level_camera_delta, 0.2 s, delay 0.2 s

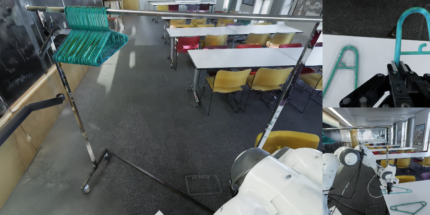R 588 871 415, -7 100 6, -17 -7 98, 8. Camera 994, 0 60 80, 100 1 0

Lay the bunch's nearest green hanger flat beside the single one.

R582572495494512482492
